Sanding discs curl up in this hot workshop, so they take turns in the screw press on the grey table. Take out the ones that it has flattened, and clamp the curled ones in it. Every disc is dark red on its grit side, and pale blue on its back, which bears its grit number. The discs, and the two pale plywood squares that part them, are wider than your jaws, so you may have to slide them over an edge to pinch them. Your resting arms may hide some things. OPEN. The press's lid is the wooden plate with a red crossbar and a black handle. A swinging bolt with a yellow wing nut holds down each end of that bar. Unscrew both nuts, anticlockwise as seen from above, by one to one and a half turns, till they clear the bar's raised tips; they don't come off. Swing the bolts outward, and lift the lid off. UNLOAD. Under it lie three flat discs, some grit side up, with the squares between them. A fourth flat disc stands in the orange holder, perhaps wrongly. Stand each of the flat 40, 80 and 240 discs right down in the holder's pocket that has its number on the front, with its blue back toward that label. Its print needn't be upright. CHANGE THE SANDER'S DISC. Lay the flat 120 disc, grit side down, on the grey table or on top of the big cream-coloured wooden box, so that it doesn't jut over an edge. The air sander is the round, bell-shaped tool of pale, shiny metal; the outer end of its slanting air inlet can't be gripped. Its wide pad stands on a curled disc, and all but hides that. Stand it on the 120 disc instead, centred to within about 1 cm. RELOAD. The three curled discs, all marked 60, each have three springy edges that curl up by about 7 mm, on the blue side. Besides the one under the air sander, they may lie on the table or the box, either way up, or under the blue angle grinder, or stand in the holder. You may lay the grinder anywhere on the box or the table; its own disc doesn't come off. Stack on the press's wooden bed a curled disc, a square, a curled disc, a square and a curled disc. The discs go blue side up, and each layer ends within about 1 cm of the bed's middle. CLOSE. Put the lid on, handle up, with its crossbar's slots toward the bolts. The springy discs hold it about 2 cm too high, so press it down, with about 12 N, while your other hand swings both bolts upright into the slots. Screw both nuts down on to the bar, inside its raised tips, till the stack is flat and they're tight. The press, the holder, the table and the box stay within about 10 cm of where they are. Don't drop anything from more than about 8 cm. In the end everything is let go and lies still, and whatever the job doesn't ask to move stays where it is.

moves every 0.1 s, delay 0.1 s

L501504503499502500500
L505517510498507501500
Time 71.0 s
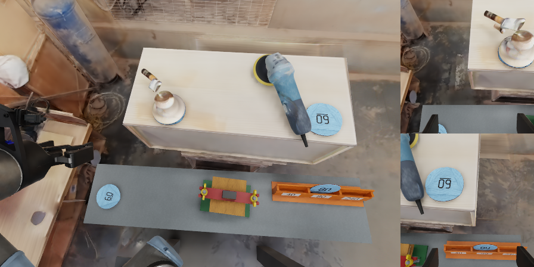C569 R615611274501588547600501497088 L422608287501586551600502494087

L513536521495516503500
L525561532492526506500
L542587541488537508500
L562613544486546511500
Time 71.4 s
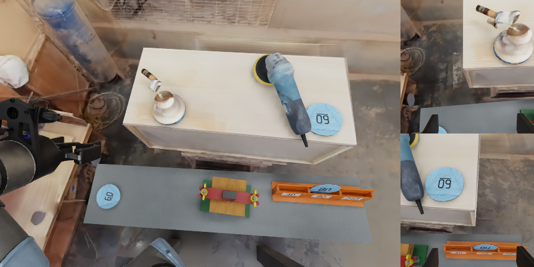C569 R615611274501588547600501497088 L424615291505588547598504483087

L555595534488538509500
L573611528488544511500
L557583516491533508500
L576603508490541510500
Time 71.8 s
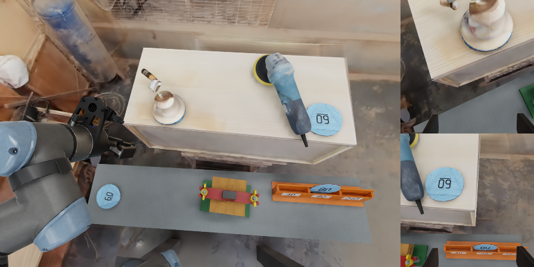C569 R615611274501588547600501497088 L438639301512593534586507450087

L593622494488549512500
L579602491490541510500
L592617475489547512500
L568586476492535509500
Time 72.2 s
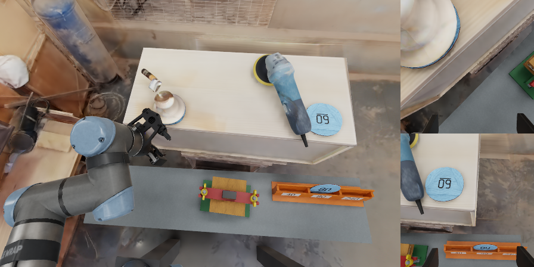C569 R615611274501588547600501497088 L457665302514597521563508423087

L577598460492541511500
L580605444492546512500
L564585451493537510500
L563587439493540511500
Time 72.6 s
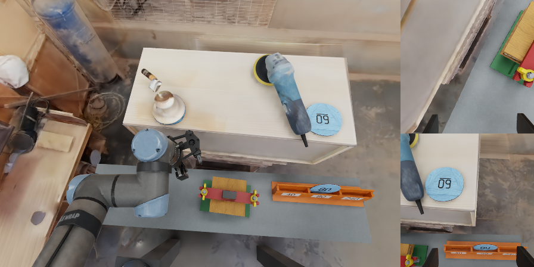C569 R615611274501588547600501497088 L476688294510599510533506406087

L554581435494538511500
L547573435494536510500
L535559445495529508500
L523539461497520505500
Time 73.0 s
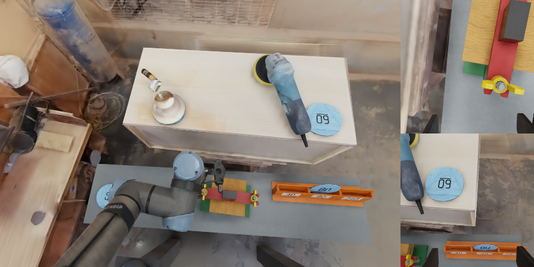C569 R615611274501588547600501497088 L489708279503600502501502400087

L513523476498512503500
L506512487499506502500
L503506493500503501500
L501503497
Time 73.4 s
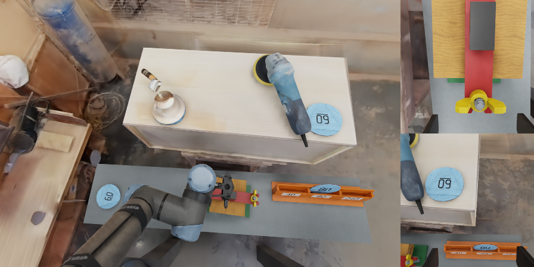C569 R615611274501588547600501497088 L494715272500600500488500401087

L500501498
L500501499
hold
hold
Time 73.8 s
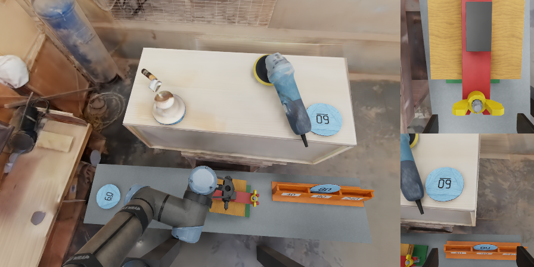C569 R615611274501588547600501497088 L494716271500600500487500401087

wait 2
R498503501499501501500
R491512503498503503500
R481526507496506505500
R469543510493509509500
R457559511490513511500
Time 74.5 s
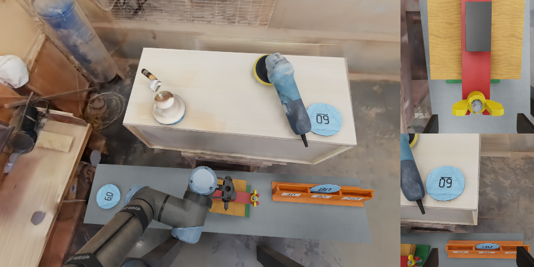C569 R613613275500589546600503495088 L494716271500600500487500401087

R447574509487516513500
R439587505484520514500
R435596499482523514500
R433602491480525513500
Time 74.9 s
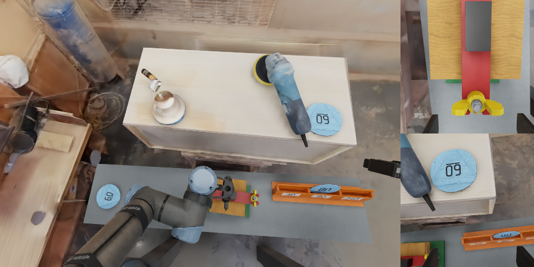C569 R601630278496593537598512481088 L494716271500600500487500401087

R435604482480527512500
R439602475479527510500
R446596469480527507500
R454588466482525505500
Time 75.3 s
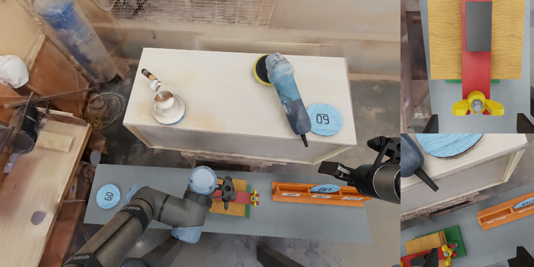C569 R585654275492597523589517459088 L494716271500600500487500401087

R463576466484522503500
R471562469487518501500
R480545475490514500500
R488529483493509500500
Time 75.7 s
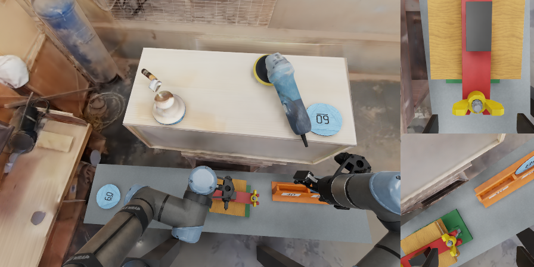C569 R575673267492599511579513441088 L494716271500600500487500401087

R493517490496505500500
R497509495498503500500
R498505498
R499502499
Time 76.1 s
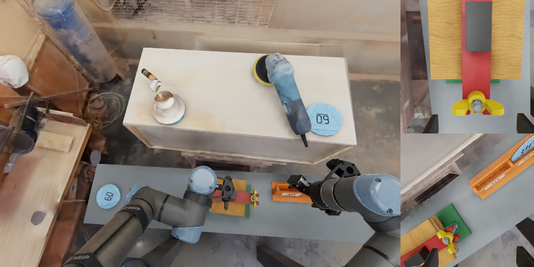C569 R573678264493600507576510436088 L494716271500600500487500401087

hold
hold
hold
R499501500
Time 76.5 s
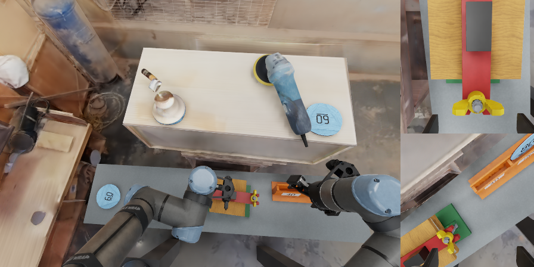C569 R573679263493600507575510435088 L494716271500600500487500401087

R496504502500503500500
R492509503499507500500
R487514505498512500500
R481521507497518500500
R476526507497522500500
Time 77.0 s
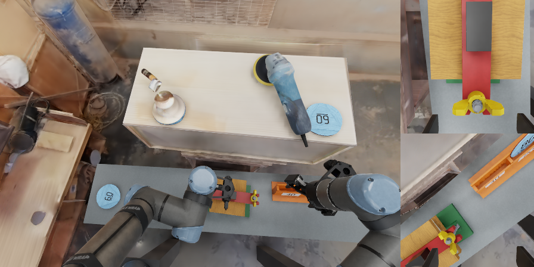C569 R571680264493600506572509431088 L494716271500600500487500401087

R472532508496527499500
R469537507496530499500
R466541506496533499500
R465544504496535499500
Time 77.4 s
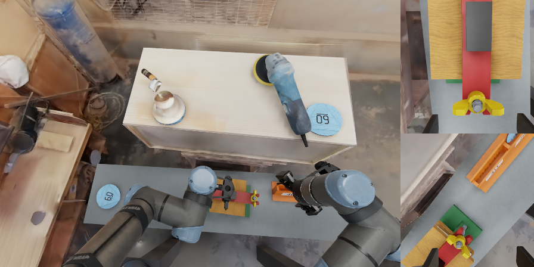C569 R565688266495600504556507417088 L494716271500600500487500401087

R465546502496536499500
R466547500496536498500
R467547498497535498500
R470546496497534498500
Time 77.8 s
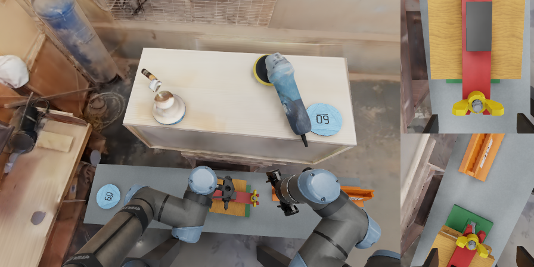C569 R556699267497600502529503404088 L494716271500600500487500401087

R473544495498532498500
R476540494498529498500
R480535494498525498500
R484528495499520498500
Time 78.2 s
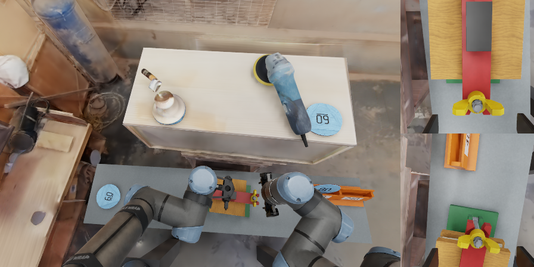C569 R549709265499600501503501400088 L494716271500600500487500401087

R489520496499515499500
R493513497500509499500
R496507499500505499500
R498504499
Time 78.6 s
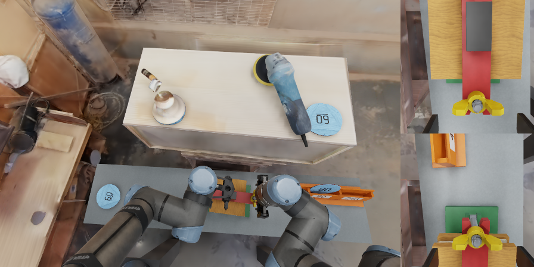C569 R546715264500600500489500401088 L494716271500600500487500401087

R500502500
hold
hold
hold
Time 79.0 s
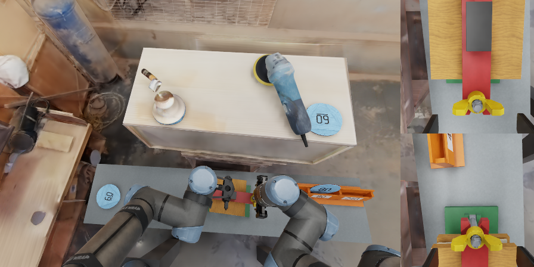C569 R546715264500600500487500401088 L494716271500600500487500401087

hold
R499505500 L500506500
R499511500 L500512499
R498517500 L500517499
R498521499 L499522499
R498523499 L499524498
R498521499 L499522498
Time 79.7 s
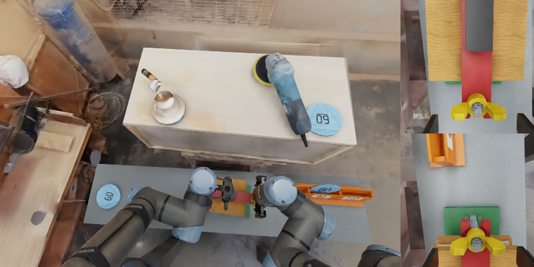C569 R546719264500600500488500401088 L494719271500600500487500401087

R499520499 L499520498
R499519499 L499519499
R499514499 L499514499
R499509499 L499510500
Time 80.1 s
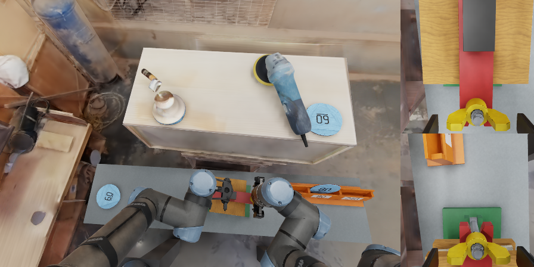C569 R545724264500600500488500401088 L494724271500600500487500401087

R500505499500500500460 L499506500499500500460
R500502500500500500460 L500503500499500500460
R500501500500500500460 L500501500499500500460
hold
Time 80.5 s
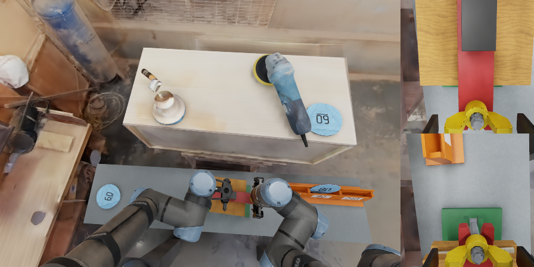C569 R545725264500600500488500401083 L493726270500600500487500401082

R500500500500478500460 L500500501500477500460
R501497499500455500460 L500500500500455500460
R501497499500433500460 L500499500500433500460
R500500500500500500460 L500500500500500500460
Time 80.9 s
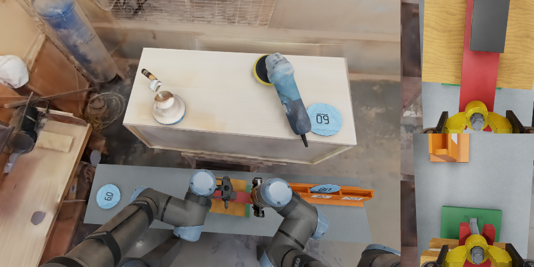C569 R545725264500600500503500400067 L494726270500600500498499400067

R500500500500500500490 L500500500500500500490
R500500500500516500490
R500501500500519500490
R500500500500513500490
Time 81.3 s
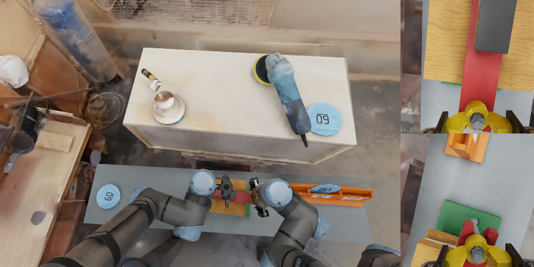C569 R545725264500600500518500402067 L493726270500600499501499400067

R499500500500507500490
R499500500500503500490
hold
hold
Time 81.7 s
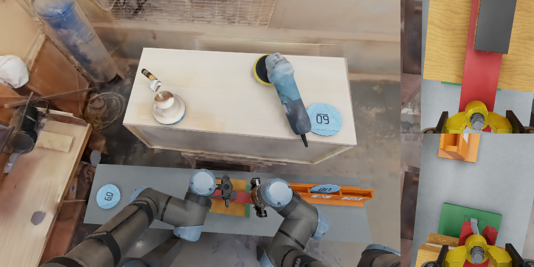C569 R545725264501600500510500400067 L493726270500600499501499400067

hold
hold
R500500500500497500490 L500500500500495500490
R500500500499495501490 L500500500500489500490
R500500500499495501490 L500500500500487500490
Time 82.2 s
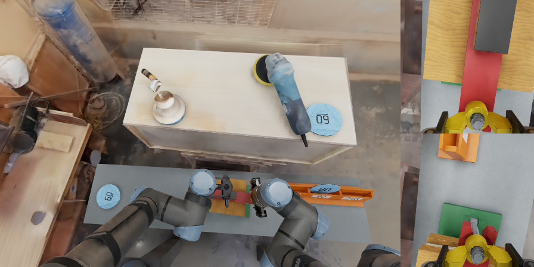C569 R545725264501600500510500400067 L493726270500600499502499400067

R500500500499495501490 L500500500500487500490
R500499500499474500490 L500499500500468500490
R500499500500451500490 L500499500500448500490
R500499500500430500490 L500499500500429500490
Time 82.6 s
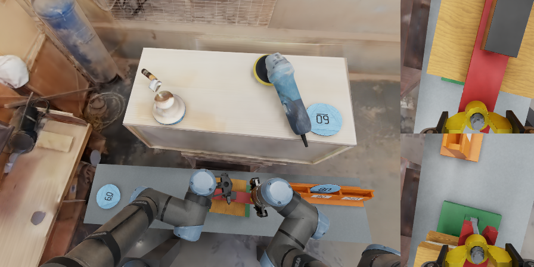C569 R545725264500600500518500402067 L494726270500600499516499401067

R500499500500416500490 L500499500500416500490
R500498500500409500490 L500499500500409500490
R500498500500405500490 L500499500500405500490
R500498500500401500490 L500499500500402500490
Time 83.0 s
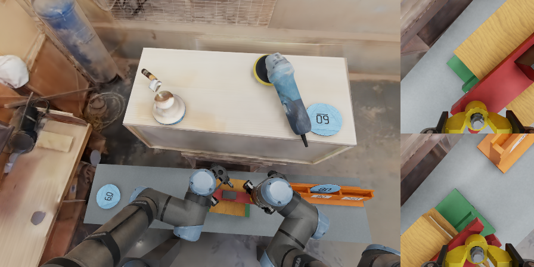C569 R545725264500600500570500429067 L493726270500600499571500429067

R500498500500398500490 L500499500500399501490
R500498500500394500490 L500499500500396501490
R500498500500391500490 L500499499500393501490
R500498500500387500490 L500499499500390501490
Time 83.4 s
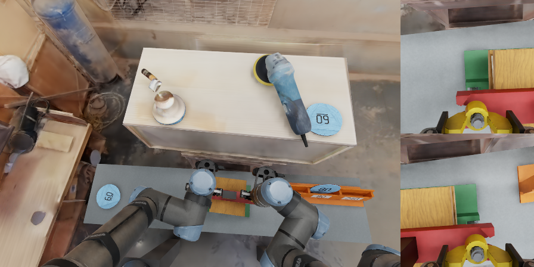C569 R545725264500600500600500490067 L493726270500600500600500492067

R500498500500384500490 L500499500500386501490
R500498500500380500490 L501498499500383501490
R500498500500377500490 L501498499501380500490
R500498500500373500490 L501498500501377500490
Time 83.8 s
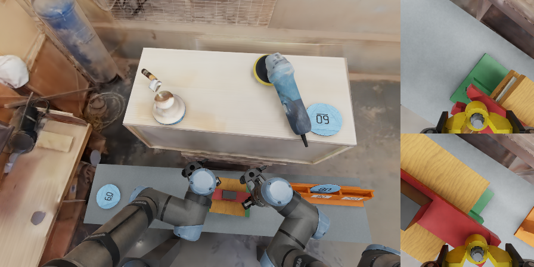C569 R545725264500600500583500556067 L493725270500600499581501558067

R500498500500370500490 L501498500501374500490
R501498500500367500490 L501498500501371500490
R501498500500363500490 L501498500501368500490
R501498500500360500490 L501498500501365500490
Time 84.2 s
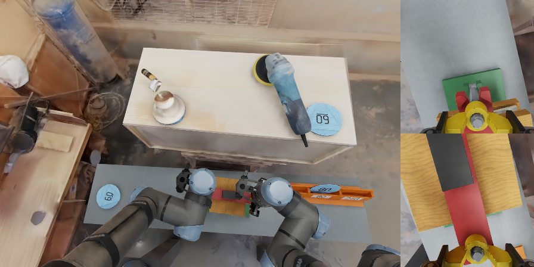C569 R545724264500600500528500596067 L493725270499600499524501597067

R501498500500356500490 L501498500501362500490
R501498500500353500490 L501498500501358500490
R500498500500349500490 L501498500501355500490
R500498500500346500490 L501498500501352500490
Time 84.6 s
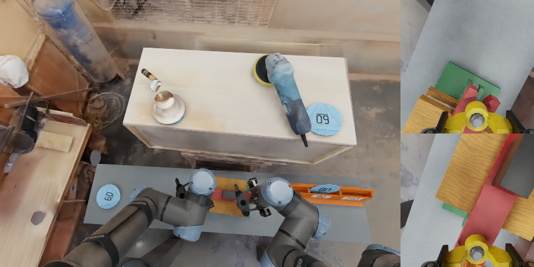C569 R545724264500600500453500588067 L493725270499600500448500585067

R500498500500342500490 L501498500501349500490
R500498500501339500490 L501498501501346500490
R500498500501335500490 L501498501500343500490
R500498500501332500490 L501498501500340500490
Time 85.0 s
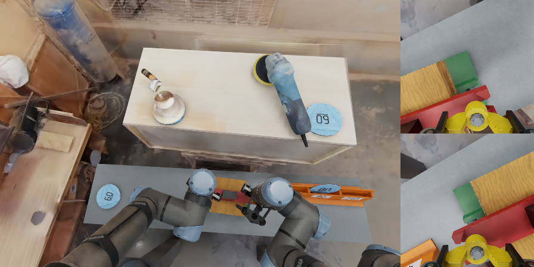C569 R545724264500600500411500546067 L494725270500600500408500539067

R500498500500328500490 L501498501500337500490
R500498500500325500490 L501498501500334500490
R500498500500322500490 L501498501500331500490
R506499499500341500490 L495498501500351500490
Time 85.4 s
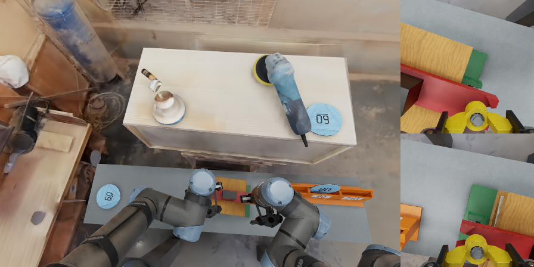C569 R545724264499600500402499478067 L494724270500600499405500470067

R512499499500361500490 L489499502500371500490
R518500498500381500490 L483500503500391500490
R524501497500401500490 L477501503500412500490
R526502497500420500490 L475502503500432501490
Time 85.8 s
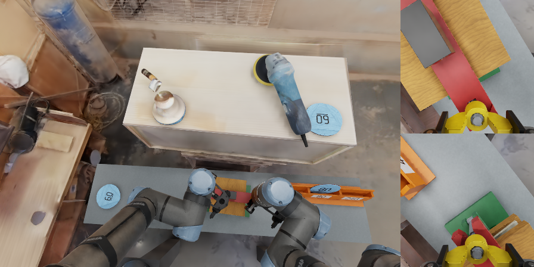C569 R545723264499600500438499421067 L493724271500600499447500415068

R529504496500440500490 L474503504500454501490
R530505496500459500490 L475505503500474501490
R528506496500476500490 L476506503501487500490
R527507497500488500490 L476506503501494500490
